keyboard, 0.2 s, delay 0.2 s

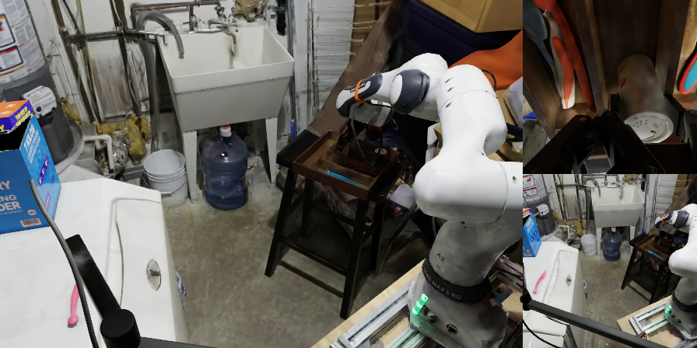R 321 919 1338, -24 95 21, -67 -1 -74, 42. Camera 756, 0 62 78, 100 0 0

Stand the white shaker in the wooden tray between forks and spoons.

> x33
